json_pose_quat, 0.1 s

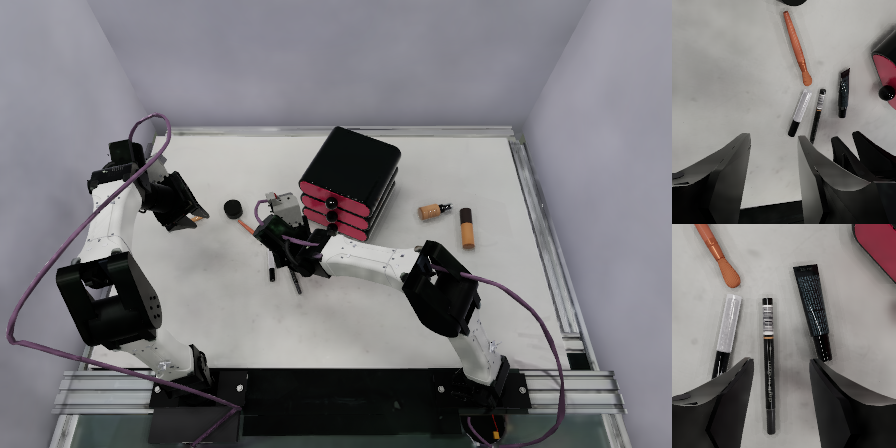R 310 119 84, 67 25 -70, 34 -94 -1, 40. L 352 332 164, 42 -27 -87, 41 -79 45, 38. Camera -147 7 965, 51 0 -86, 0 -100 0
{"right": {"position": [0.310, 0.119, 0.084], "rotation": [0.069, -0.909, -0.157, -0.379], "gripper": 0.040}, "left": {"position": [0.352, 0.332, 0.164], "rotation": [0.192, 0.932, 0.257, 0.171], "gripper": 0.038}}

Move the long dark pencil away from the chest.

{"right": {"position": [0.289, 0.125, 0.048], "rotation": [0.063, -0.919, -0.174, -0.349]}, "left": {"rotation": [0.192, 0.932, 0.257, 0.172]}}
